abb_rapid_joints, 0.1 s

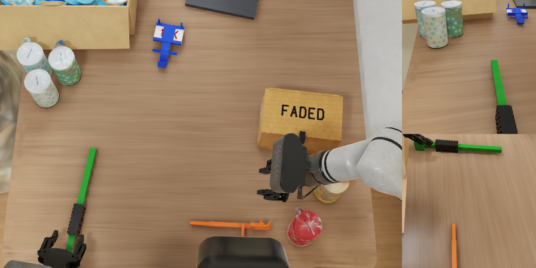R joints 34 92 -100 -111 -110 -92 150, 296 -76 196, 10 46 -88, 99 -12 5, 37. L joints 51 -113 88 89 73 43 -78, 201 343 54, 80 -13 -59, -16 -99 0, 51. Camera -6 51 1324, 34 0 -94, 1 -100 0
T_ROB_R: MoveAbsJ [34.2,92.2,-100.0,-110.6,-109.6,-91.8,149.7], vmax, fine, tool0;
T_ROB_R: g_MoveTo 37.1;
T_ROB_L: MoveAbsJ [51.5,-112.7,88.5,89.2,73.1,42.7,-77.5], vmax, fine, tool0;
T_ROB_L: g_MoveTo 50.9;

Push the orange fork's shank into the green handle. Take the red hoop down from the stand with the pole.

T_ROB_R: MoveAbsJ [33.5,95.1,-103.7,-110.3,-113.4,-90.7,150.2], vmax, fine, tool0;
T_ROB_R: g_MoveTo 36.4;
T_ROB_L: MoveAbsJ [51.5,-111.3,90.4,89.1,70.9,41.0,-76.4], vmax, fine, tool0;
T_ROB_L: g_MoveTo 50.1;
